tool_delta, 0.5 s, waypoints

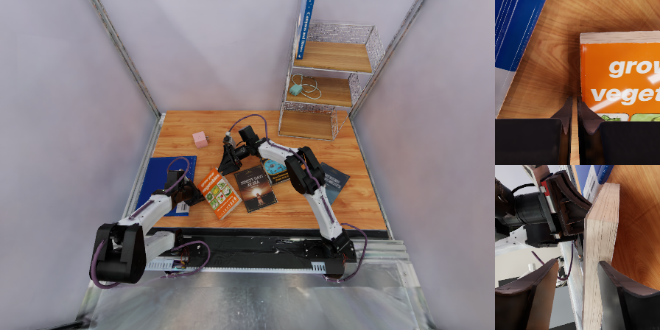R -121 763 424, -90 26 -36, 22 96 16, 39. L -215 849 333, 26 85 45, 74 -48 48, 0. Camera 864, -1 86 51, 100 1 0

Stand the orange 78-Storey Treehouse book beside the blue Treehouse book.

R480474533508485505499 L508508498498502501500
